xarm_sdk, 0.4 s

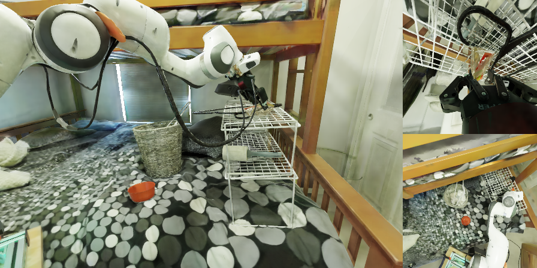R 893 6 390, 59 -19 -78, 27 96 -3, 51. Camera 224 -488 528, 57 77 -30, 80 -60 -1
arm.set_servo_cartesian([893.3, 6.3, 390.3, -178.0, 38.4, 165.7])
arm.set_gripper_position(487)

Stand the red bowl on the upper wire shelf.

arm.set_servo_cartesian([829.0, 32.2, 456.6, -175.6, 35.0, 178.1])
arm.set_gripper_position(426)
